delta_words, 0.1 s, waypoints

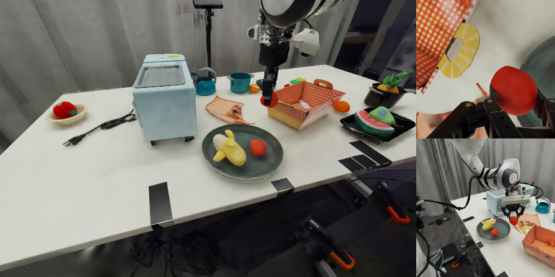R 190 243 512, 11 99 5, -39 9 -91, 42. Camera 387, -2 62 79, 100 3 0

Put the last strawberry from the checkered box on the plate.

R left 43 down 18 near 35 tipnear 2 ccw 4 tipleft 4 close 41
